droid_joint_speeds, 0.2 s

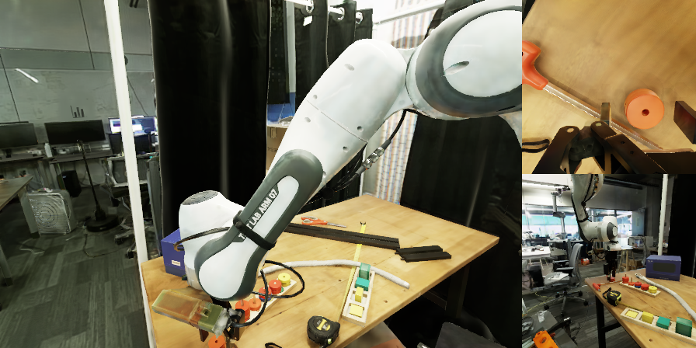R joints 15 27 9 -117 -8 144 97, 544 245 22, 0 0 -100, 92 39 0, 60. Camera 137 472 527, 70 -66 -27, -70 -72 -5

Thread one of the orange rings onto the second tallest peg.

[0.01, 0.01, 0.00, 0.01, -0.01, 0.00, 0.01, 0.75]
